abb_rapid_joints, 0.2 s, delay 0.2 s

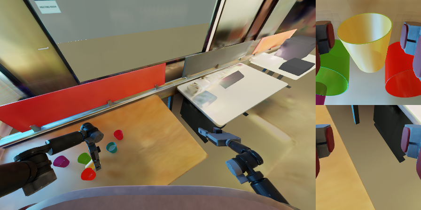R joints -108 92 -112 109 -27 -49 -156, 529 -399 205, 72 1 -69, 1 -100 -1, 105. L joints -117 -82 146 -41 -28 70 18, 338 494 38, -16 21 -96, -81 -59 1, 106. Torso joints 283. Base. Camera 78 2 972, 69 0 -73, 0 -100 0
T_ROB_R: MoveAbsJ [-108.1,92.0,-112.3,108.9,-26.6,-49.5,-155.5], vmax, fine, tool0;
T_ROB_R: g_MoveTo 105.0;
T_ROB_L: MoveAbsJ [-117.3,-81.9,145.8,-40.9,-27.5,70.2,17.9], vmax, fine, tool0;
T_ROB_L: g_MoveTo 106.0;
Set_torso [283.4];
Set_base [0.0,0.0,0.0];

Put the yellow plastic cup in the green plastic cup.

T_ROB_L: MoveAbsJ [-117.5,-82.9,145.8,-37.7,-27.5,68.1,18.7], vmax, fine, tool0;
